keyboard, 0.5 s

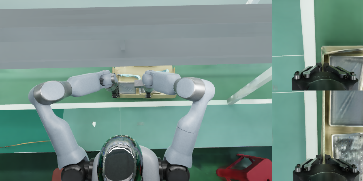R 73 1219 454, 0 100 1, 0 -1 100, 9. L -127 1217 456, 18 98 1, 0 -1 100, 5. Camera 1285, -1 92 38, 100 1 0

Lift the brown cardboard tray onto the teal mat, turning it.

R> d1 s1 q1 x9 L> d1 s4 q1 x5
